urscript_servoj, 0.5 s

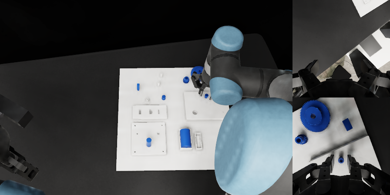R joints -198 -68 114 -136 -90 18, 547 -283 45, 0 0 -100, -58 -81 0, 28. L joints -204 -117 116 -90 -91 18, 330 249 317, 0 -2 -100, -66 -75 1, 85. Camera 116 16 900, 47 -9 -88, -20 -98 0
servoj([-3.4486, -1.1915, 1.9901, -2.3736, -1.5715, 0.3132]) # right
rq_move(170) # right
servoj([-3.5547, -2.0365, 2.0223, -1.5667, -1.5863, 0.3163]) # left
rq_move(0) # left

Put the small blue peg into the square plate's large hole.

servoj([-3.4485, -1.1911, 1.9906, -2.3676, -1.5732, 0.3132]) # right
rq_move(254) # right
